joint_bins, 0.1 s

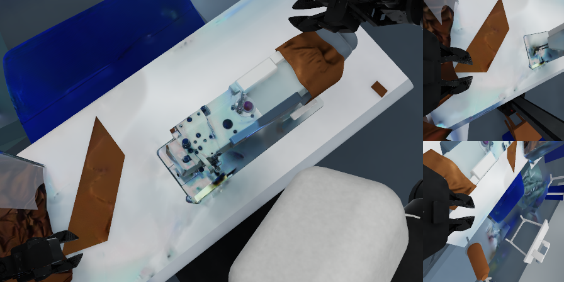R joints 77 -79 -76 -129 -67 43 7, 445 -377 259, 63 22 -74, 55 -80 23, 23. L joints -4 59 -13 -87 -10 -16 -82, 338 369 55, -12 -39 -91, -95 30 0, 35. Camera 192 51 1015, 17 -12 -98, -60 -80 0

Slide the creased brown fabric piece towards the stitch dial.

123 132 127 127 92 136 99 66 128 128 128 128 128 128 128 94
